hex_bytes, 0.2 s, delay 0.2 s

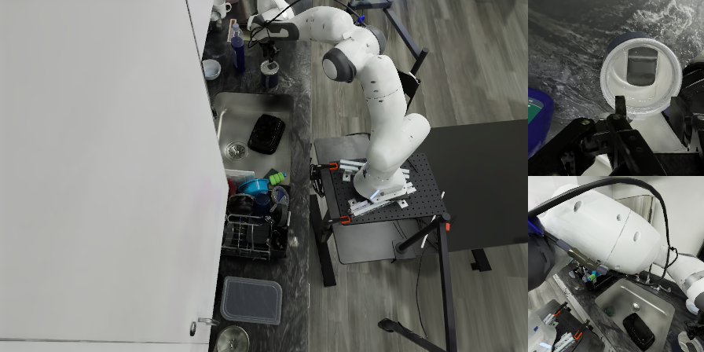R 20 1173 1208, 1 100 1, 59 0 -81, 41. Camera 1489, 0 89 45, 100 0 0

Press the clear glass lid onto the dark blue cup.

8047F981880B80C7FC8BF
